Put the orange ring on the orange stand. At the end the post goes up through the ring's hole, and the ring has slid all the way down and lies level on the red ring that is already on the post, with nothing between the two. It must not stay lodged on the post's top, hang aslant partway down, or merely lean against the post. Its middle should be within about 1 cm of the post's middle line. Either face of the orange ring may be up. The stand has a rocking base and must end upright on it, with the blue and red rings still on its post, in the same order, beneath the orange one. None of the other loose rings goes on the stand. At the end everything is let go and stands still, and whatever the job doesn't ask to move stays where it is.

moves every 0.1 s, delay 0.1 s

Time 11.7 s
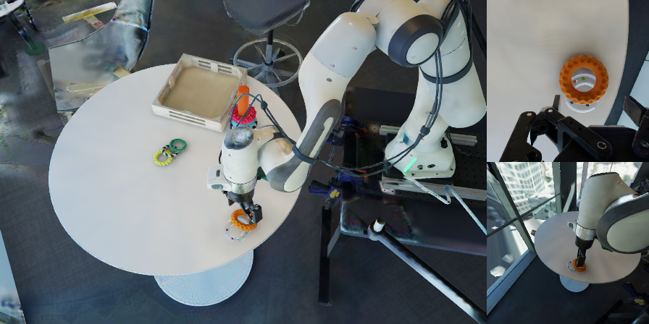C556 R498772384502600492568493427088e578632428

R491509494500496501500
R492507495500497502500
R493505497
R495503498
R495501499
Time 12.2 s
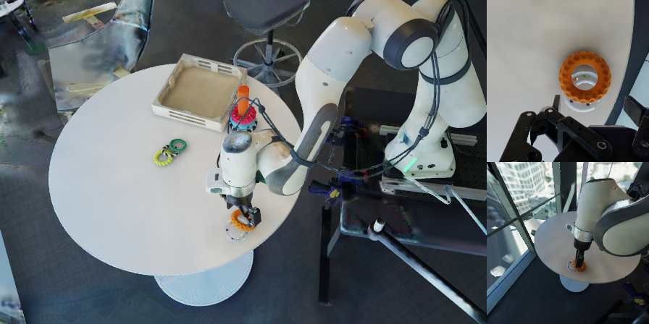C556 R497774382501600491569493428088e577633428

R495501499
R496501499
R497501499
hold
hold
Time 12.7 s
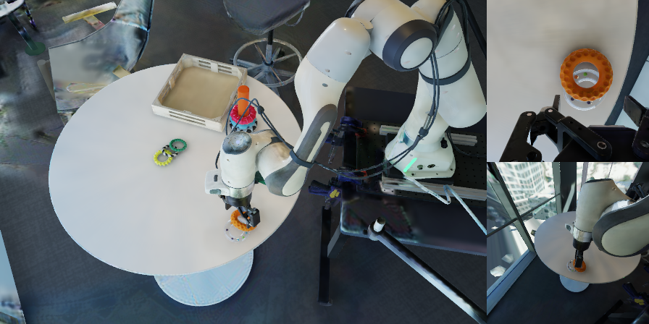C556 R495774382501600492570494429088e576634427

hold
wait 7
R500508499502500499500
R499517498503500498500
R499524498505500497500
R500527498505501497500
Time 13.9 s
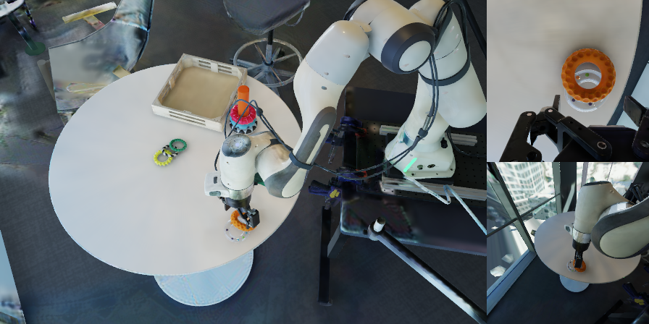C556 R495778382501600495572495430088e575636426

R500524498505501497500
R501519500503502497500
R501514501502502498500
R502511503502503498500
R502509503502503498500
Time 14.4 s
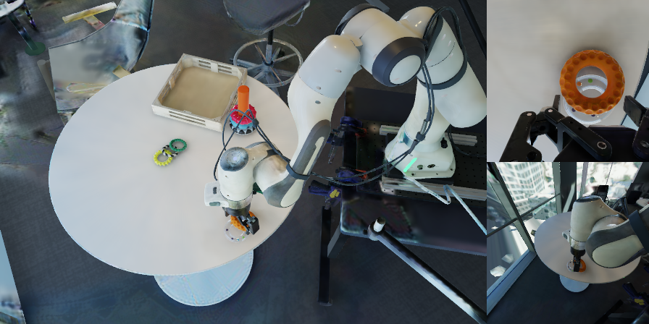C556 R495785382503600497572496431088e572641423

R504507503501503499500
R505506503
R506505504
R505504504
R505503503
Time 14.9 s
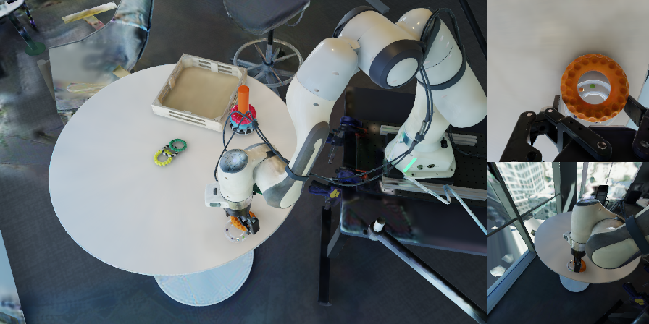C556 R496786383503600498572496431088e571642423

R505502502
R505501502
R504501501
R503500501
R502499501
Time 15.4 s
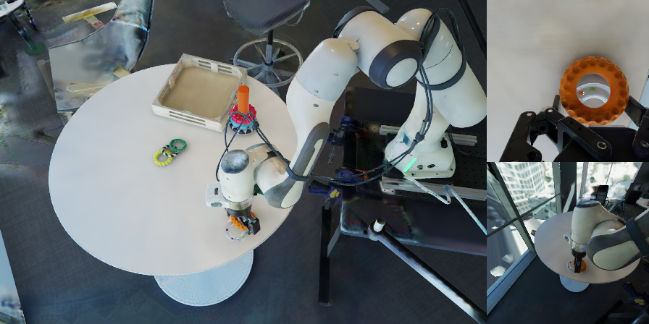C556 R497787383503600498571496429088e571642423

R501498501
R501498501
R501498501
R501498501
R500498501
R500498500
R501498500
R501498500
R501498500
R501498499
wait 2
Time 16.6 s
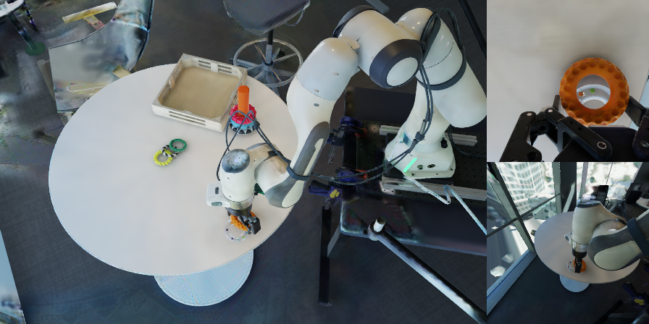C556 R497787383503600498570496429088e571641423

hold
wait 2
R500500500500499499460
R500500500500499499460
R500500501500500499460
R501501501500499499460
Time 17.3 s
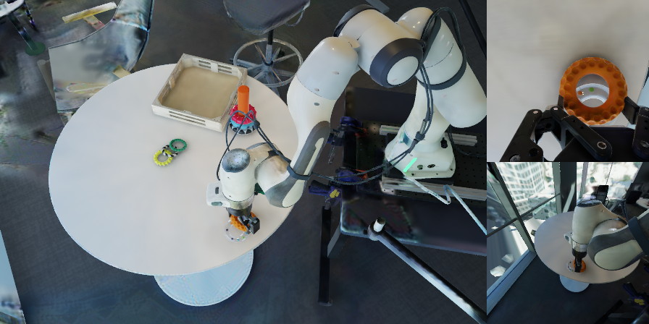C556 R497787383503600498570496429078e571641424

R501502501501499499460
R501502501501499499460
R500501500
R500501500
hold
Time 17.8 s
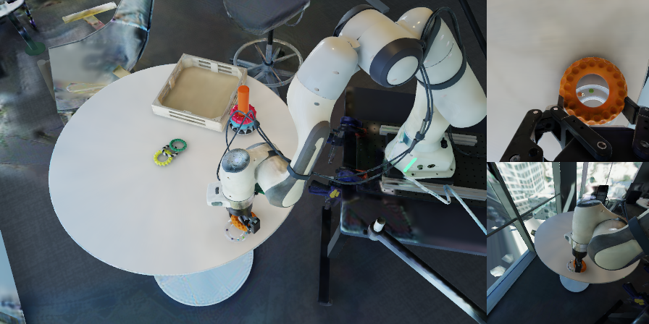C556 R498787383504600498570496429078e572641424

hold
R498491500
R498481500
R498460506500503499490
R498441512501506497490
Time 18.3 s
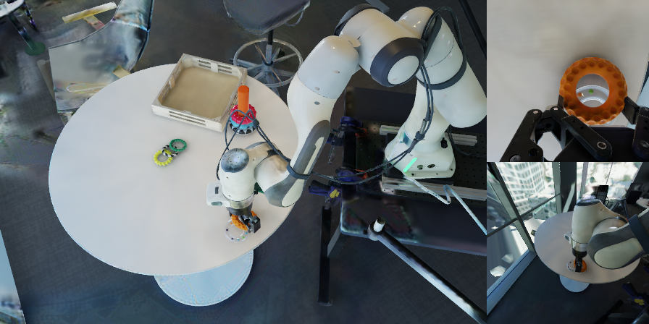C556 R497782385505600500571496429078e574638425

R499429522501510495490
R500426530501513494490
R502432539501514494490
R503440544501515493490
R503450549501515493490
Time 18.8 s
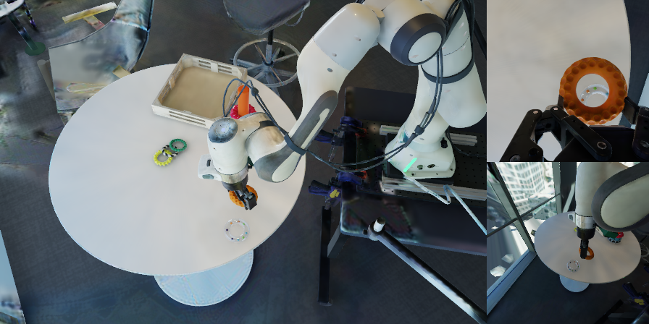C556 R497759397513599503562495422078e581629430

R502457553501515493490
R501466550501514494490
R500473544501513495490
R499478539500511496490
R498482536500511496490
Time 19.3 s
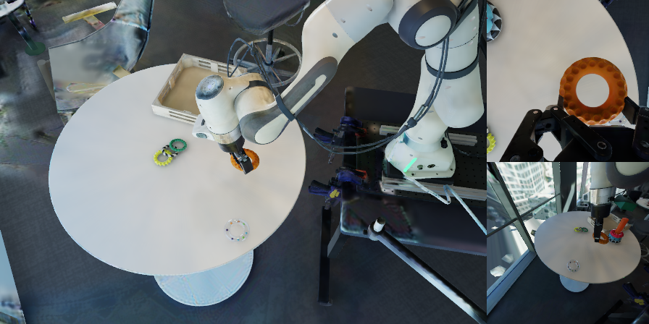C556 R498746419522597506550494413078e586623436

R497484537500510496490
R497485538501510496490
R496487539501510497490
R495488540501510497490
R495490541502510497490
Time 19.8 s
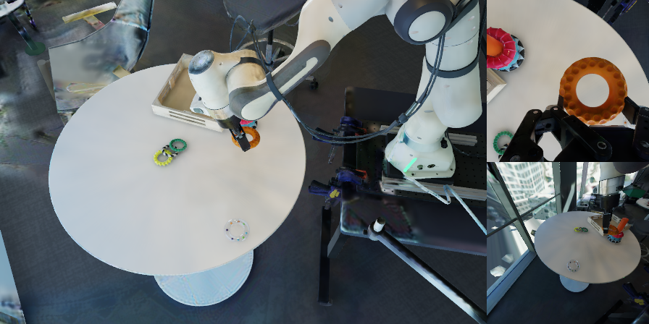C556 R498741436528596507539495408078e587623439

R494492542502510497490
R493495543503509496490
R491497544503509496490
R490501545504508496490
R489503546504508497490
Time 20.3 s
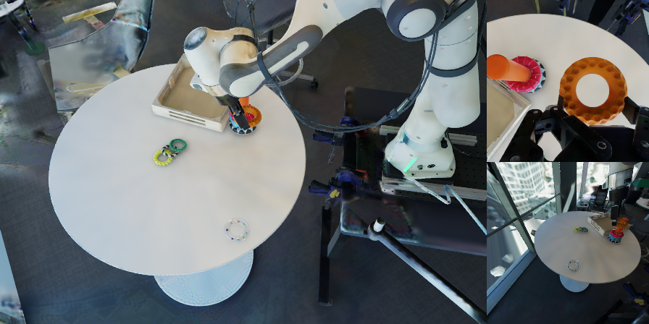C556 R499737453535593507529496404078e585624443

R488504546504508497490
R488505546504508497490
R488506547504508497490
R488506544504507497490
R488506532503505498490
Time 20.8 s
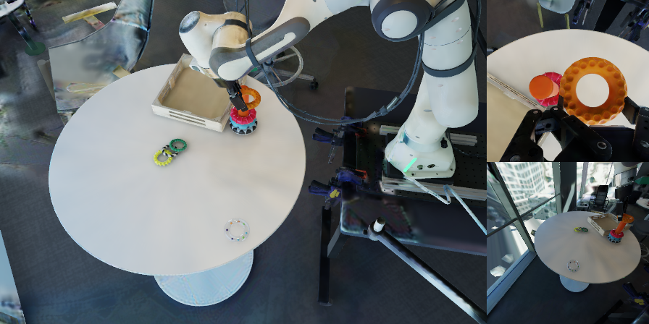C556 R499737472540591508519500402078e582628448

R488507527502503499490
R488507523
R489506521
R489506520
R490505518
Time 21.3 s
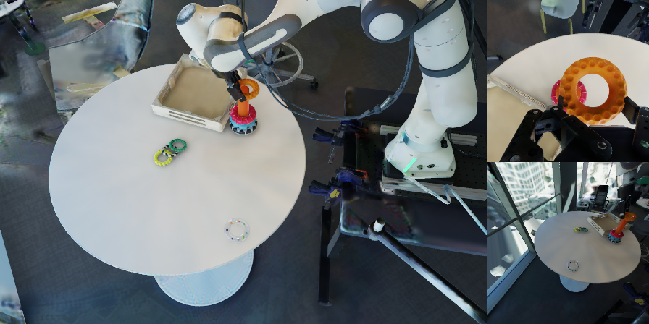C556 R499737481542590508517502401078e579631450

R490505515
R491506513
R491506512
R491506511
R491506511
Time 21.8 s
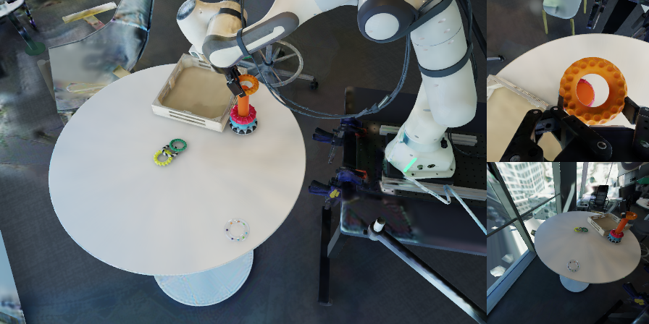C556 R498738485542590508516502401078e578632452

R491505509
R491505506
R492505504
R492505503
R492505503
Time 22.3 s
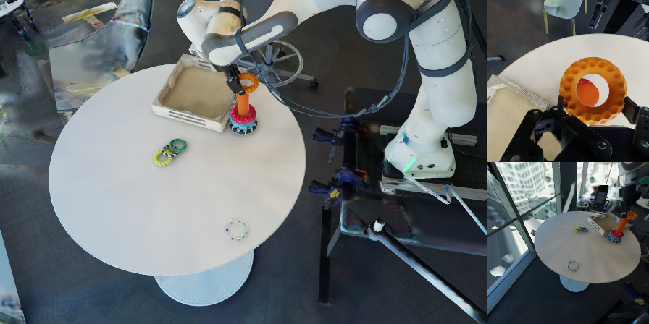C556 R498738487542590508516501401078e578633453

R493504503
R494504502
R496502501
R498501500
hold
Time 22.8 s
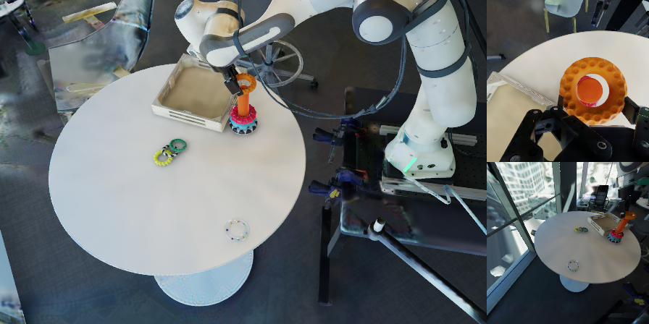C556 R496739487542590509517502401078e576634453

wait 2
R501505499
R502511499
R502516499
R502520499
R502523499
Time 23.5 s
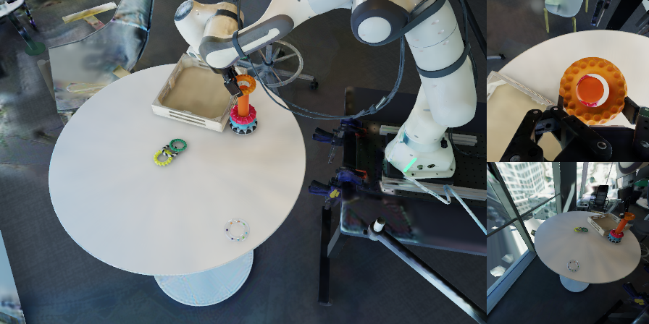C556 R496742487542590509517501401078e575636453

R502523499
R502527499
R502531499
R502537499
R502540499
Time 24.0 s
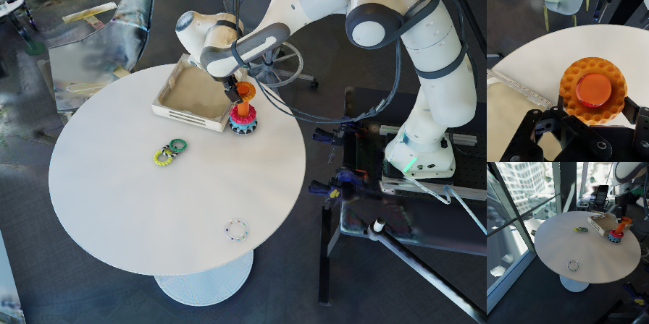C556 R496751487542590509518501402078e573639454

R502532499
R502528499
R501524499
R501521499
R501518499
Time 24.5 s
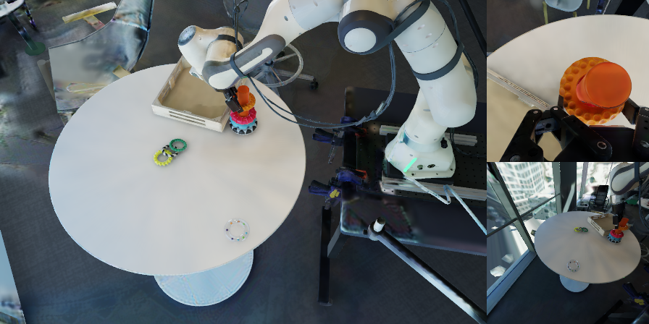C556 R496762487542590509519500402078e570643454

R502516499501502502490
R501514499501502502490
R502513499501503502490
R502512499501503501490
R502510499501503501490
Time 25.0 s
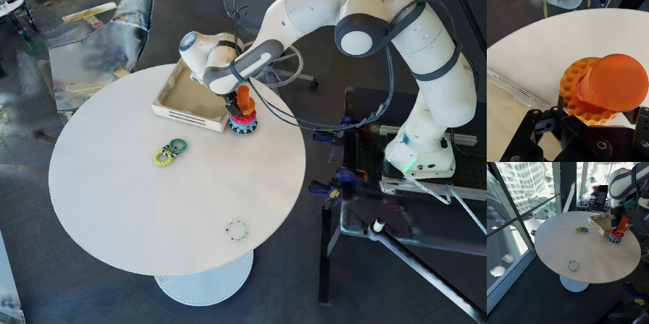C556 R496766487542590509519501402078e569645455

R502510499
R501510499
R500508499
R500506499
R500504499
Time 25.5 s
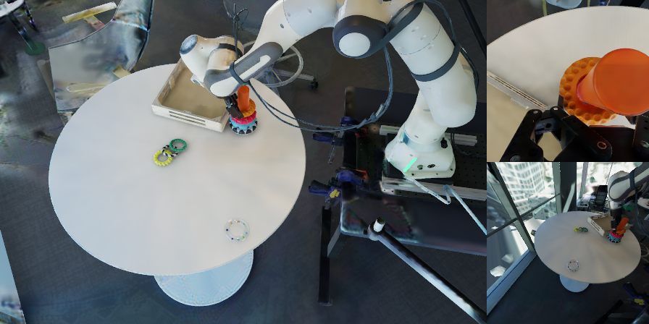C556 R497769487542590509519500402078e568646455

R500503499
R500502499
R501502499
R502502498
R502501498
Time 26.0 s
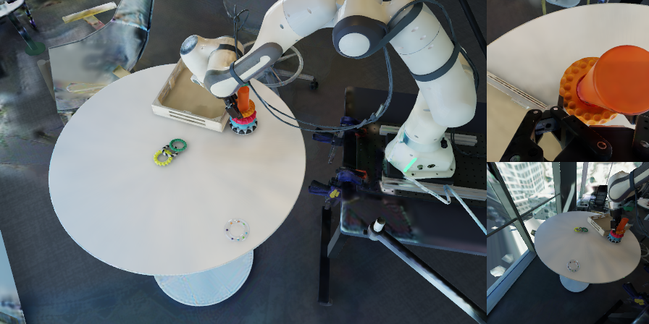C556 R496769487542591509517502401078e568646455

R502501498
R501499498
R501499499
R501498499
R501498499
R501498499
R501498500500499500514
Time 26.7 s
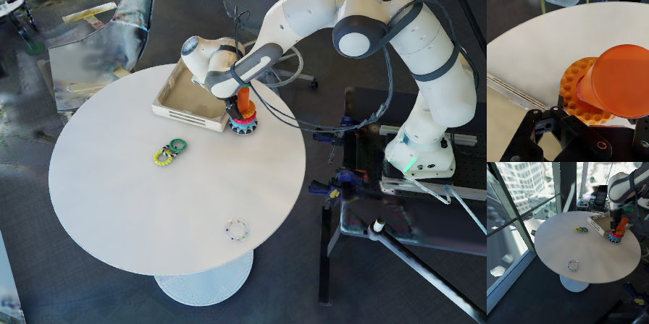C556 R496770487542591508516502401078e568646455

R501498500500499500510
R501498500500500500510
R501498500500500500505
R501498500
hold
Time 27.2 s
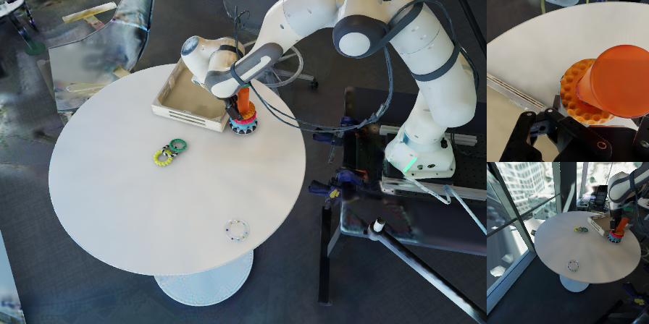C556 R496770487541591508516502401088e568646455

hold
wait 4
R495491500
R491482499
R483462497
R476445495
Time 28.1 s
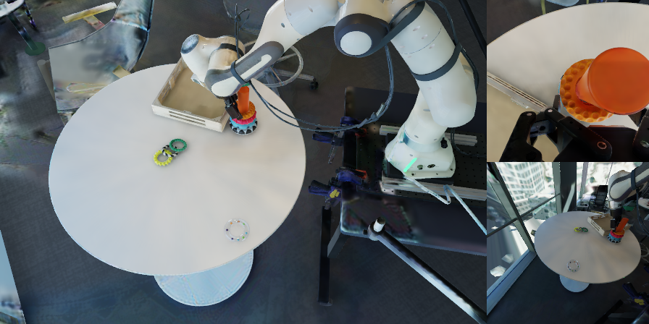C556 R495766487541591508516502401088e569645455

R470434494
R467430493
R476452495
R485475496
R493495497
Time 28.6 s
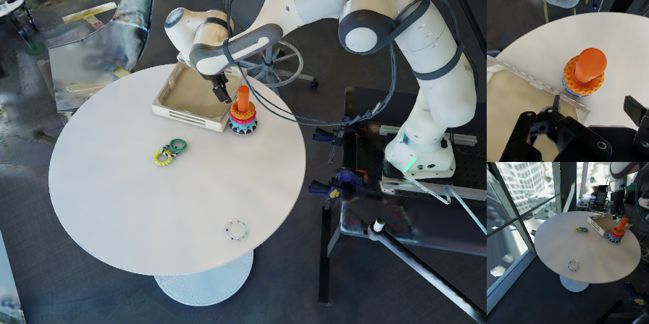C556 R486743485539592509516503401088e570643454

R497504497499499497500
R497506497499499497500
R495504498
R493502499
R494499500
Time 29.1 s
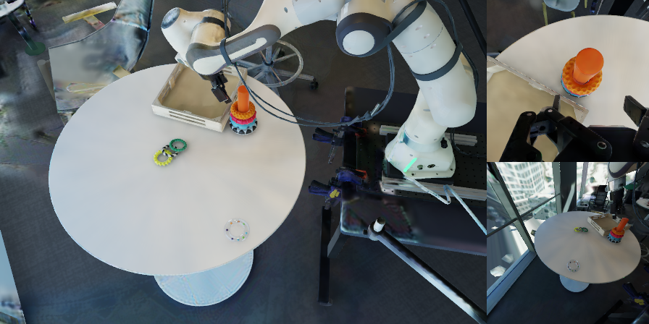C556 R486745485542590509517502401088e569645454

R496498500
R499497500
R500498499
hold
R502500499
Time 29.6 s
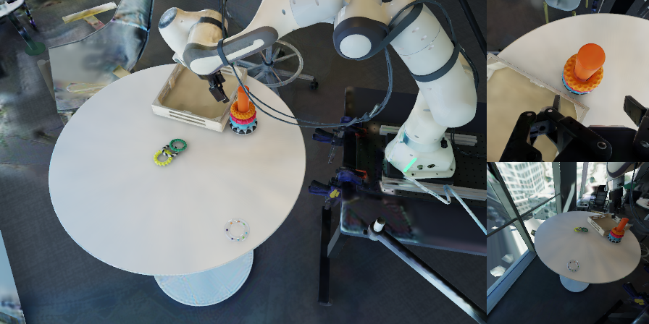C556 R485744485542591508517502401088e568646453

R502500499
R502500499
R502500499
R502500499
R502500499
R502500499
R502500499
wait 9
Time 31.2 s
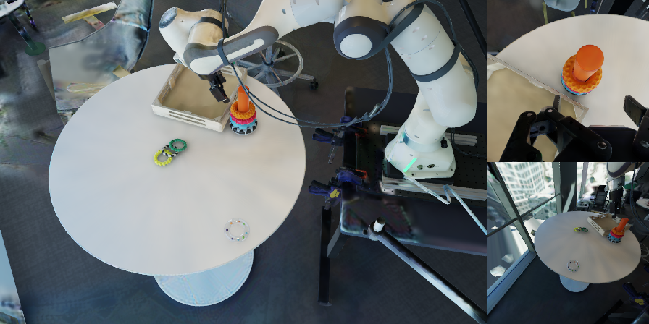C556 R485744485542590508517501401088e568646453

done
